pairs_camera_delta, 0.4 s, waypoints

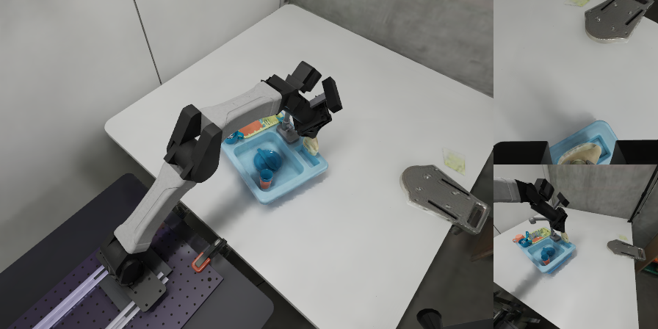R 194 -93 873, 69 30 66, 7 88 -47, 15. Camera 897, 0 -54 -84

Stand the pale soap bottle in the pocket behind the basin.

position x=-2 y=+12 z=+15 rotation rx=-1.5 ry=-1.0 rz=+0.6 grip=-5
